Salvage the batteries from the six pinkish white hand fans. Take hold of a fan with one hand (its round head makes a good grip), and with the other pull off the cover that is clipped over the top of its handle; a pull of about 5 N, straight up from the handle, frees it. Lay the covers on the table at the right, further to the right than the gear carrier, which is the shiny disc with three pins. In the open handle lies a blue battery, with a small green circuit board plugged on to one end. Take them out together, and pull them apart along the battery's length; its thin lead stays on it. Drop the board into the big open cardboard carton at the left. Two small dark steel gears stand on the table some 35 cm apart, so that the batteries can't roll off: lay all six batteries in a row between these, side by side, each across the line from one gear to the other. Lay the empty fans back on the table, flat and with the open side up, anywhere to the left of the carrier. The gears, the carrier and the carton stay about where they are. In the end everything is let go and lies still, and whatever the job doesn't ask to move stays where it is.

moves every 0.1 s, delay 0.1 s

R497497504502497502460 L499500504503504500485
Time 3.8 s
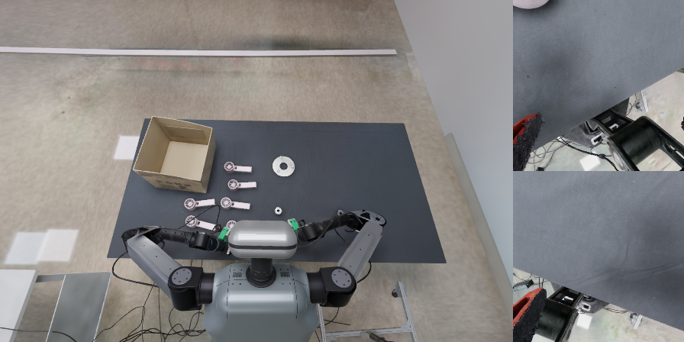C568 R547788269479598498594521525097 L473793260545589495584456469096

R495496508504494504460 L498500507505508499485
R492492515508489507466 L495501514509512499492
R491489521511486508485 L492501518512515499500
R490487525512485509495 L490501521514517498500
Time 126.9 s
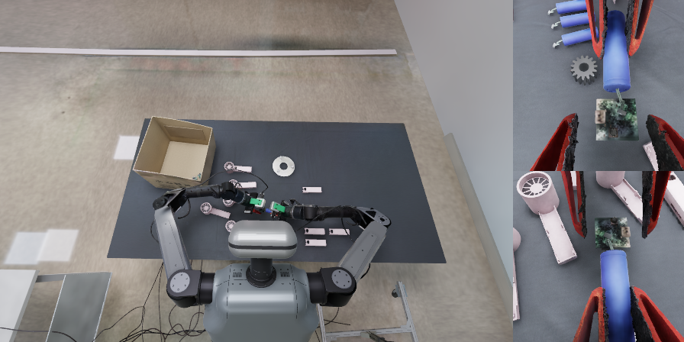C568 R524783304432571520529500596019 L513785309567572481473501404046

L505503497
L502502499499500499460
L501502500499500499460
L501501499500500500469
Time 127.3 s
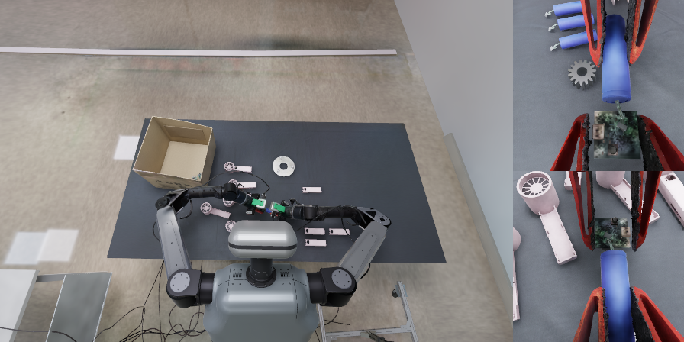C568 R524783305432571520529500596019 L514786308567571481472500404029

L501501500500500500474
L501501499500500500474
L501501499500500500474
R503500498 L497501500
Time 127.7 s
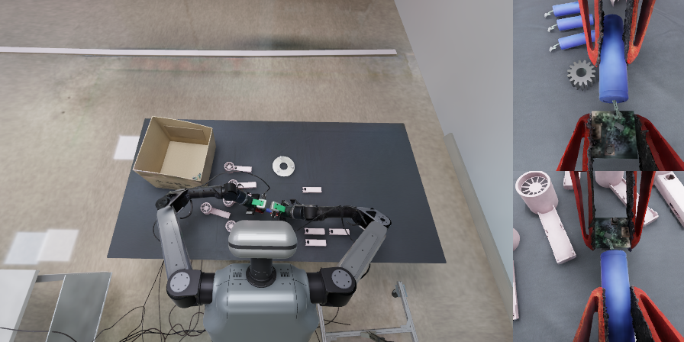C568 R524783305432571520529500596019 L515786308567571481472500404027

R505500498 L494501501
R507500497 L491501502
R509501497 L488501504
R511501498 L483502506
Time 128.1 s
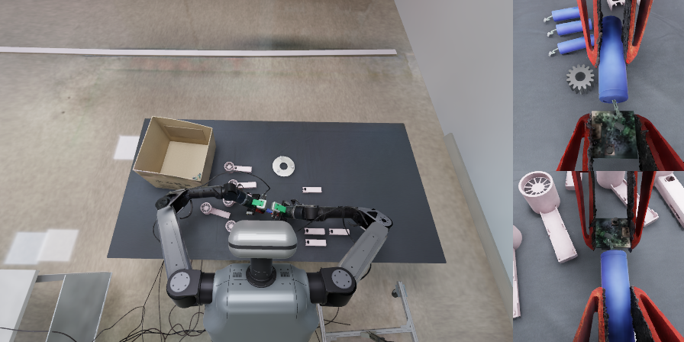C568 R525782304431570520528500596019 L515786308569570480471501404027

R513502499 L478503508
R515504500 L473505510500498503490
R518506500499503498490 L468507512500497504490
R519507501499503497490 L464508515501497505490
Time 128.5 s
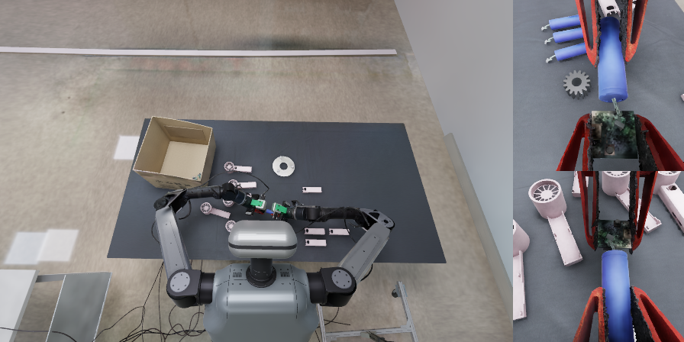C568 R525780303429568519526500597019 L514784307571567478469500405027

R517508502499503496490 L463508516501497505490
R505503501 L482500508
L492499504
L497498502
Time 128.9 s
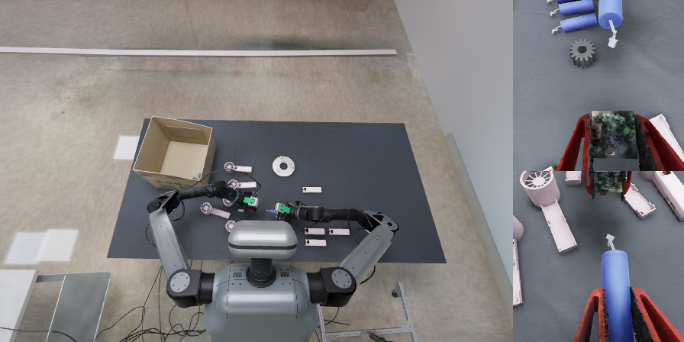C568 R529782303431570520529500596019 L505787311568570480472500404027

L497498502
L497499502
L497499502
L497499501
L498499501
hold
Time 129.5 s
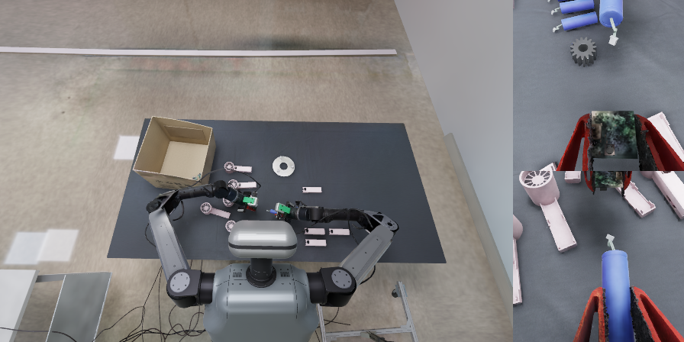C568 R529782303432570520529500596019 L504787311568571480472501404027

hold
hold
R507501501500505500490 L493492503500498500490
R513502502500509500490 L485484508500497499490
R525505503500515500490 L473472516500494499490
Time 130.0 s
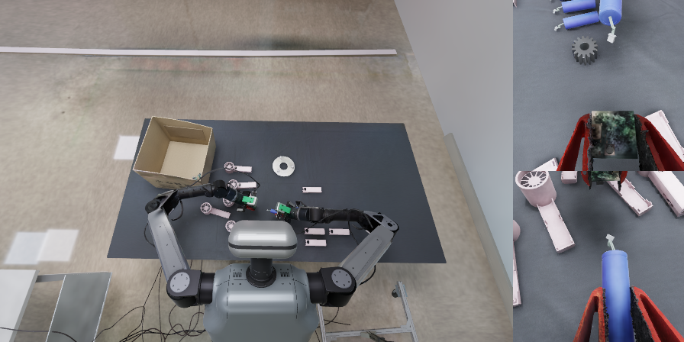C568 R531782303432570523533501594019 L502785312568571481473500404027

R533507504500520500490 L464463521501492499490
R540509503500523499490 L457456526502491498490
R542509502500524499490 L453453529502490498490
R543509502500524499490 L451452530502489498490
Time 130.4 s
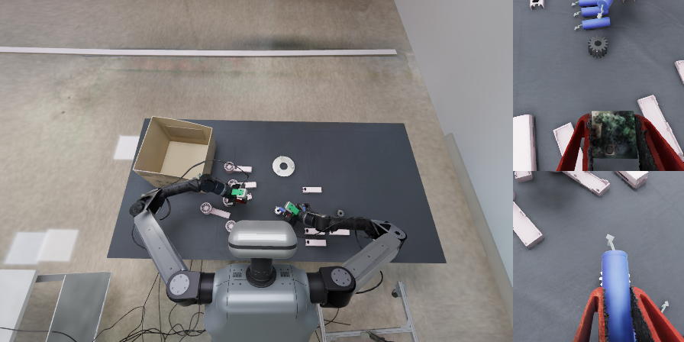C568 R543785305442570541559501581019 L490771319571569486482498402026

R543510502500524499490 L451452529503489498490
R543510502500525499490 L449455530502489499490
R542509502500525499490 L447457532502489499490
R541509502500524499490 L444462533502489499490
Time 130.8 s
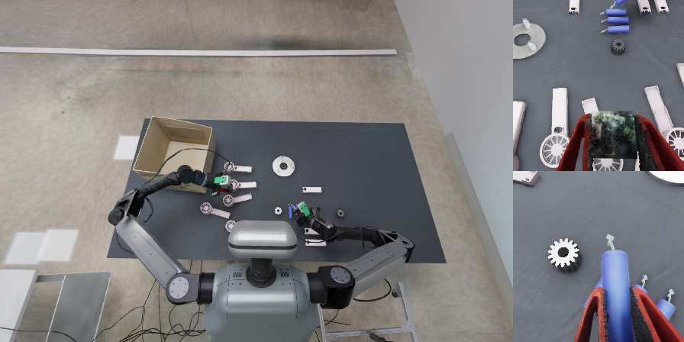C568 R559789307460570559584502554019 L472754328575566495494499400026

R541508502500524499490 L443466533502489498490
R539513502500524499490 L441473534502489498490
R536517502500524499490 L440479533501489498490
R526524501500522499490 L440487533500489498490
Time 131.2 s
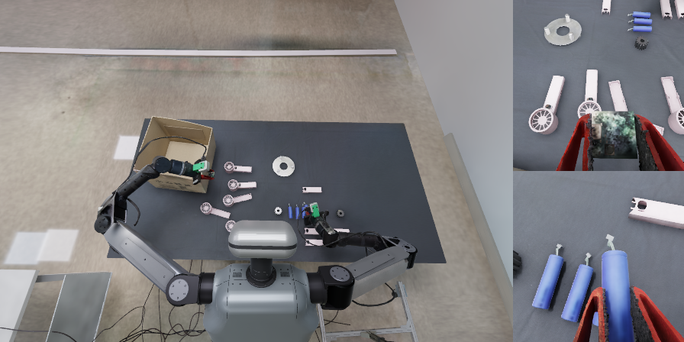C568 R575793308484571569598502521019 L451742341576564506507501400026

R516528501500520499490 L440492533500490498490
R504531500500512500490 L448498529500491499490
R498530500500504501490 L455501526500492499490
R498524499 L467502519500494499490
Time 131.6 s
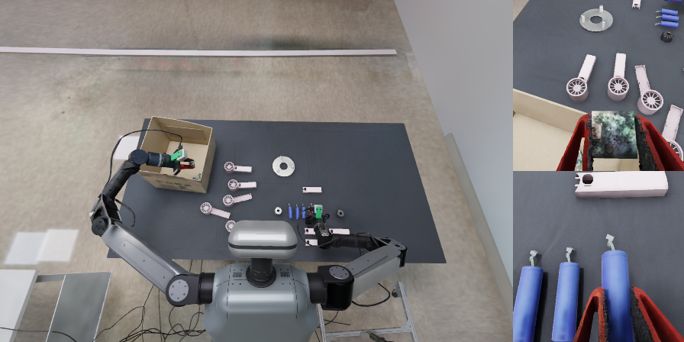C568 R582804309502571571600501497019 L428739353577562516520501402026

R499517500 L476503516500496499490
R499510501 L491504508500499499522
R499507501 L500504504499499500522
R499503501501500500514 L504503501499501500517
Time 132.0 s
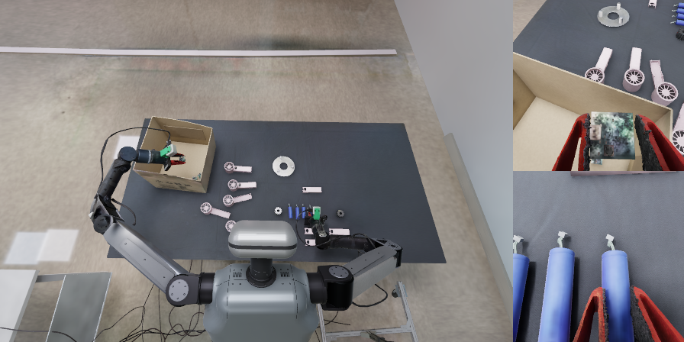C568 R582810308502571570600501496019 L419739358576561521525501403037

R499502501501500500509 L504503501
R499501501500501500506 L504503501
L503503501
L502502501
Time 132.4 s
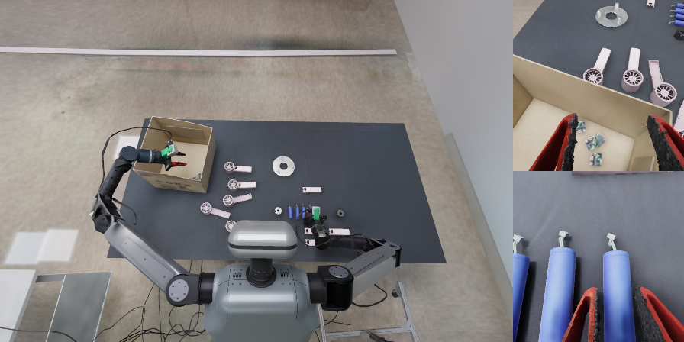C568 R582811308502571571600501496028 L420739358576561520524501403047

hold
hold
hold
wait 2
R501489500 L510499494500500501535
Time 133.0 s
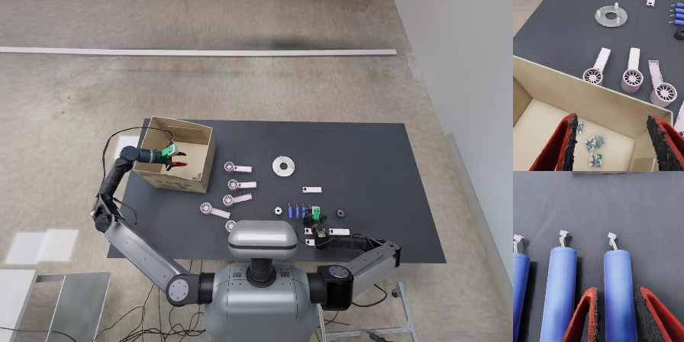C568 R582811308502571571600501496028 L420740359576562519524500403047

R500477500 L519499488500501502535
R495460504502491501500 L533500477500504504520
R492451507503483501500 L539500472500504505500
R480458515504478501523 L546505467501505505500
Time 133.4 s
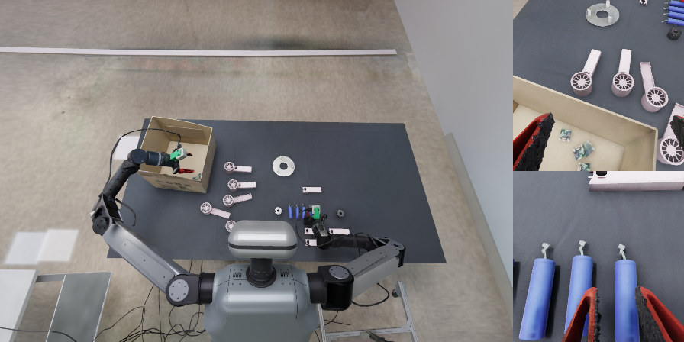C568 R579802308495571570600503504028 L431741353575565516522499402081

R465470522504476502523 L548511466501506505500
R451486526503475503512 L549520465500506505500
R447496529504474503500 L549527466499506506500
R445501529504474504500 L549533466499507506500
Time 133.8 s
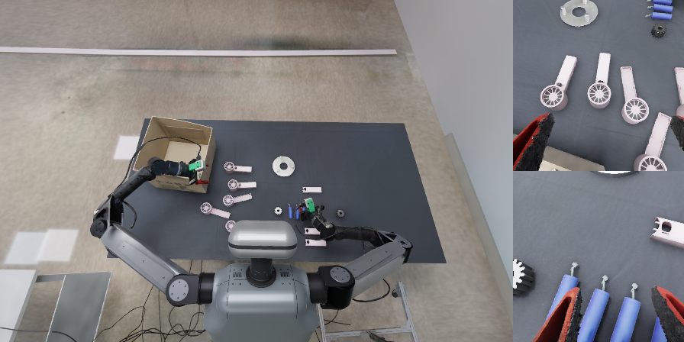C568 R564793316469568566592504539050 L449746340570570512516501401081

R445502528503474504500 L551535467499507505500
R444502527503474503500 L552537466499507505500
R443501528504474503500 L552538465499508505500
R442501528503474504500 L552537465498508505500
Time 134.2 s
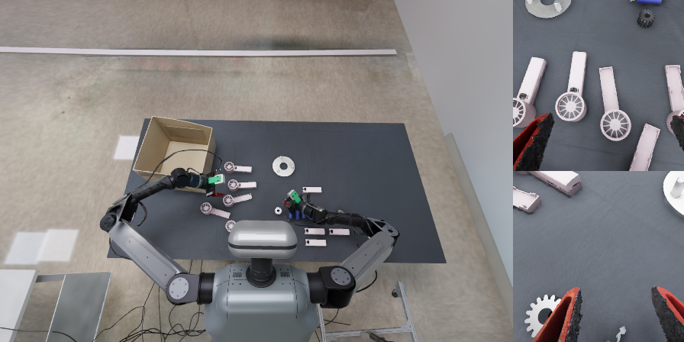C568 R543795326444564552570505571050 L467760329564577508510502401081

R443501528503474504500 L551536466498508504500
R442500528503475504500 L545531469499508503500
R441500527502475504500 L539527472498507503500
R441500526502476504500 L530520478498505503500
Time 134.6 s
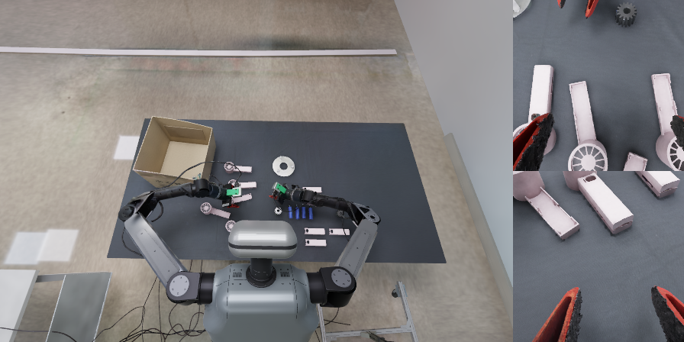C568 R523797336426561528538503592050 L483773319559580503503501400081

R442499526502477505500 L524515483499504502500
R449500522501480504500 L514508489500503501500
R454500518500483503500 L506503494
R464499513501487502500 L502500497
